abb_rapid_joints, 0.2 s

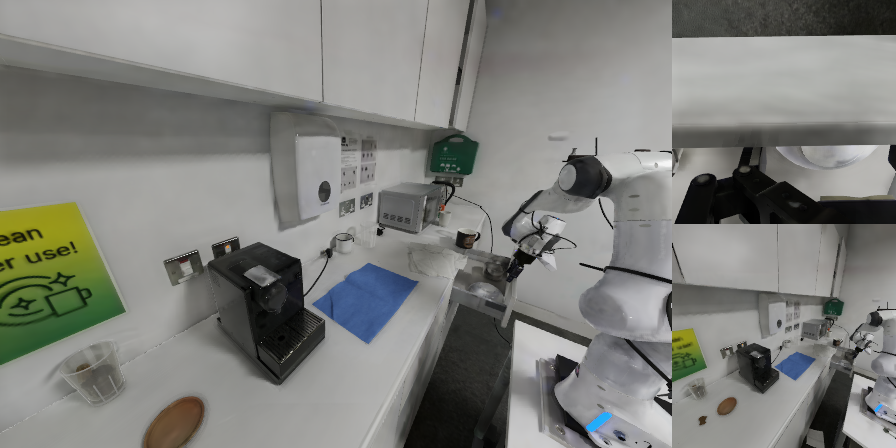R joints -55 23 -14 -127 39 149 -102, 518 216 -76, 0 24 -97, -100 -2 0, 88. Camera -706 290 544, 71 61 -36, 65 -76 0
MoveAbsJ [-55.2,23.2,-14.2,-127.0,39.3,148.7,-102.4], vmax, fine, tool0;
g_MoveTo 87.9;

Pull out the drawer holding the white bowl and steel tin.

MoveAbsJ [-54.7,23.4,-14.7,-127.0,38.8,148.7,-102.0], vmax, fine, tool0;
